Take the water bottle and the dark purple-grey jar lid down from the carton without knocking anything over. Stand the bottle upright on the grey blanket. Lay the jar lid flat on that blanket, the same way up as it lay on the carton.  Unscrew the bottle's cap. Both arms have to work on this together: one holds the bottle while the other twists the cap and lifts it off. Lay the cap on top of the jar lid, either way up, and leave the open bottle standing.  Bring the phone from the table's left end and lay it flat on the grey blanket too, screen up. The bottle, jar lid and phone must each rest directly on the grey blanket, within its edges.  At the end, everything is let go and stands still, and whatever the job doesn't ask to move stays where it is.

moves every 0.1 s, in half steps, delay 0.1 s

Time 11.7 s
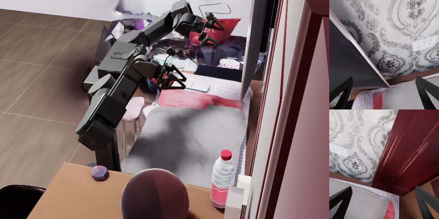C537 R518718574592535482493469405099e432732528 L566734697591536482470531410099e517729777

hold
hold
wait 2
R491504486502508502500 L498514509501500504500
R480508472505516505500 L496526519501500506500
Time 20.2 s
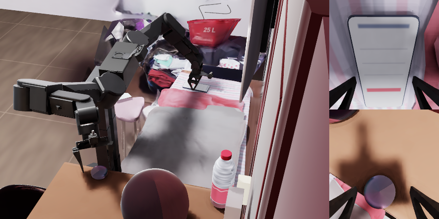C537 R444746489518577438404499471083e375714564 L544870795498600500466499406089e501758794

R515518503 L508506498
R515520505 L508506498
R515518505 L506506499
R515516505 L504504501
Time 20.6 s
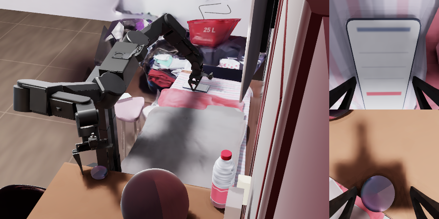C537 R444748489517577438404499472083e375714564 L545871794498600500466499406089e502759794

R515514505 L502504502
R516514507 L504504501
R515512505 L504504501
R515510505 L504504501
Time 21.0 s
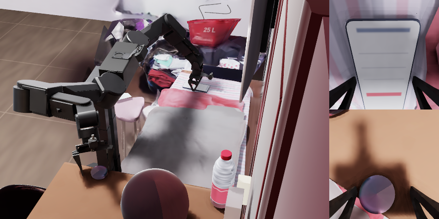C537 R444749489517577438404499472083e375715563 L545871794498600500466499406089e502759794

R517508504 L506504499
R517506504 L506502499
R517506504 L506504499
R511506506 L506504499
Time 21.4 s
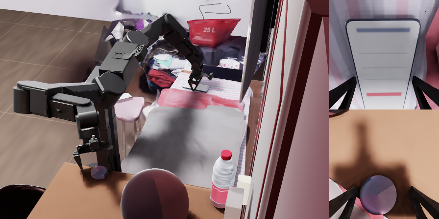C537 R445749489518577438404499470083e375716563 L545871794498600500466499406089e502759794

R507504503 L506504499
R504504501 L506502499
R502502502 L506502499
R502504502 L506504499
R502502502500500500460 L504504499502500498460
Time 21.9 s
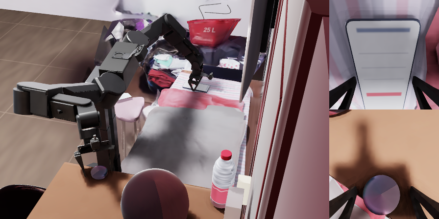C537 R445749489519576438405500470083e375716562 L545871794498600499466499406089e502759794

R502504502500500500460 L504504499502500498460
R498502498500502500460 L503502493500502500460
R491502498502502502460 L501502496500502500460
R491502498502502502460 L501502496500500500460
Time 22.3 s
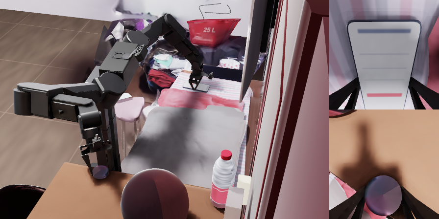C537 R447749490521576438405500468053e375717562 L545871795500600500467500406074e502759794

R491502498500502502460 L501502496500500500460
R494488499 L501484496
R494476499 L499466496
R495454497 L502436502
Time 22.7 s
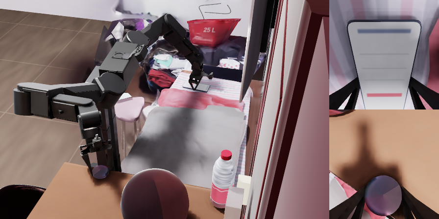C537 R447749490520577440405500468053e376716562 L545871795497600501466500406075e500758794

R495440495 L506412501
R492448491496504499490 L511432506498498492490
R488468492496504499490 L508468500496500493490
R491482496 L502490498
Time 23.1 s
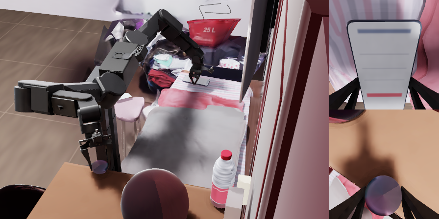C537 R447744490520578440405499468053e376714562 L545861796498600501467500406075e495754797

R493484497 L503492497
R493484495 L503492497
R493484495 L504490499
R493488497 L506492499
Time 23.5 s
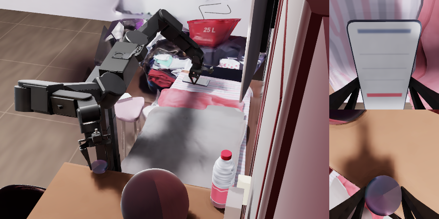C537 R447743489519577439405499469053e376713563 L545861795498600500466500406075e495753797

R498492498 L504492501
L501494504
L501496504
hold
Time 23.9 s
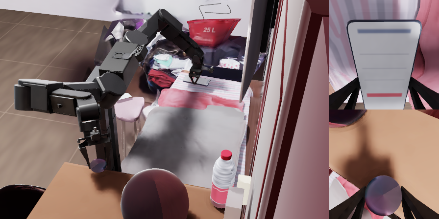C537 R446742489519577439405499469053e376713563 L545860795499600500466500406075e495753797

hold
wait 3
R517502515500488500490 L496500482
R537504529500476500490 L493500465
R547504537500470498490 L484498434
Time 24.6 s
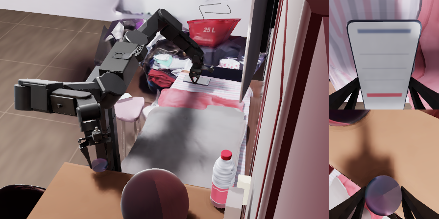C537 R448742490521577440406498465053e376713563 L545860794500600501467501405075e494753797

R554506544499466496490 L481498418
R545506538501472496490 L482498424497504503490
R548510535502472498490 L482500424
R553510536502470498490 L483500422
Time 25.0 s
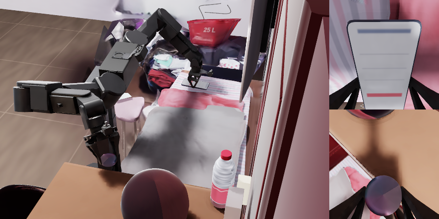C537 R455741496532577444414498449053e375715563 L543859783500600502468502405075e494753798

R553510540502468498490 L480500406496506501490
R551508540502468498490 L481500402494506501490
R551508538502470498490 L480500398495508503490
R551508538501470496490 L481502400495506503490
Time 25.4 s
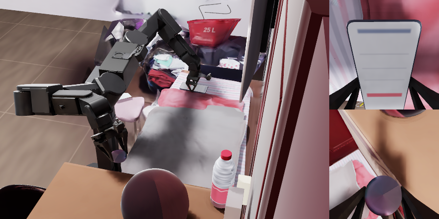C537 R464742502542577452427498432053e375718561 L540858769501600503469503405075e496753797

R550512541501468496490 L479502400495506503490
R548512541502468498490 L477502403495506503490
R548514541502470498490 L475502401495506503490
R548516541502470498490 L473502401495506503490
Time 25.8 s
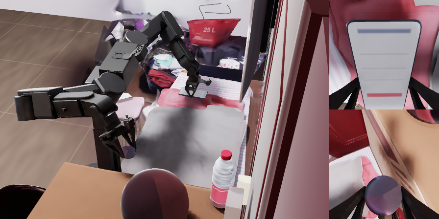C537 R470744508550577461439498420053e376721558 L538858756501600503469503405074e500755794

R546514543502468498490 L469504402495506505490
R544516542502470498490 L467504405495506505490
R546520543502472498490 L467504405495508505490
R547522549502472498490 L468504407495506505490
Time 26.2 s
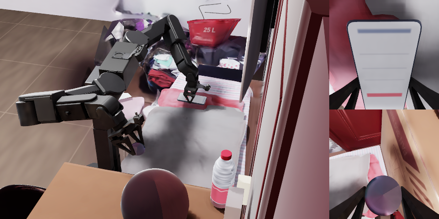C537 R478746515557577471457499410053e378724554 L535857739502600502469503405074e509760789

R550526555502472498490 L468504407497506505490
R551534559502474498490 L466506409497506505490
R551540565502476500490e524508477 L466506409495506505490
R551542569502476500490e528506476 L465508413495506507490
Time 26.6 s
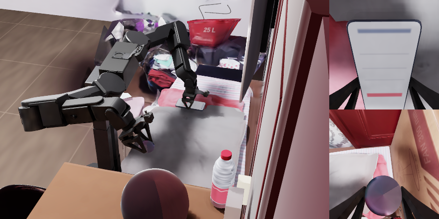C537 R487750523562576480470500405053e381726550 L532857724502600502469503405074e518766782

R536534552501482504490 L473506438497506507490
R536540554501482504490 L476520444497506505490
R539546557500482502490 L476534444
R544554570500476502490 L467546433499504506490
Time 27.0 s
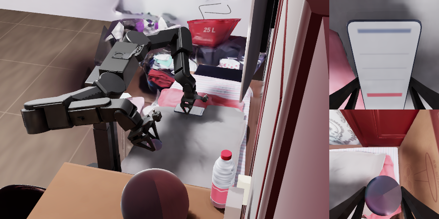C537 R492755530563576485478500403053e384726548 L530858715502600501468502405074e524771775

R530544555500482502490 L476534446499504504490
R528546553501484504490 L487524478
R532548556500482502490 L494520501
R540560573503476503490 L493522506
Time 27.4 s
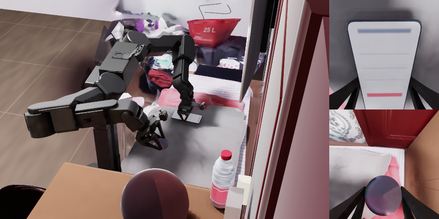C537 R498761538565576490486499401053e388728544 L527862706502600499465500406074e528778768

R526546556503482503490 L492518502
R526542554500482502490 L492516502
R531546557500482500490 L492516500
R538560574503476503490e558520465 L492516500
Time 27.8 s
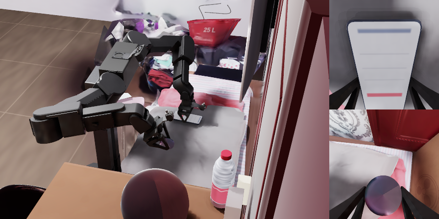C537 R504769547565576497497499400053e395730539 L527864707501600500466500406074e528779768

R525546560503482503490e544514474 L492514500
R522538555500484502490 L492514500
R531534559500482498490 L492514500
R537550576504476499490 L492516500
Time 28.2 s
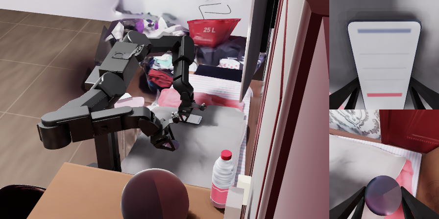C537 R509777555564577502505499400053e403734534 L527865707501600500466500406074e527779768

R526540562502480502490 L492514500
R520536555502484502490 L489512498501500504521
R527540560500482500490 L489512498501500504521
R531552577502476502490 L491510498501500504519
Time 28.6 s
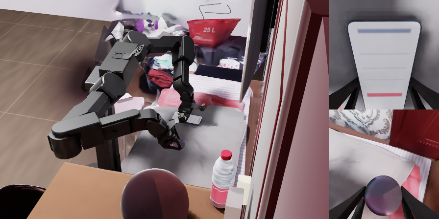C537 R514783562564577507513498401053e411740530 L527865707501600500466500406083e527779768

R522538563504480501490 L489512498
R518538557504484501490 L493494497
R523540559500484500490 L495476497
R527552580504476501490 L499460496
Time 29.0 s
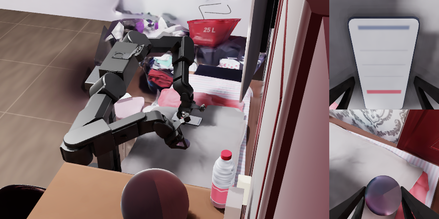C537 R520790571563576513523497403053e422750526 L527865707499600502467501406093e528779768

R516538566504480501490 L501466494
R516536554502484502490e549560498 L500462492498508500500
R523538559500484500490e557572500 L502458498498514502500
R531546579506478501490 L511448496497516497500
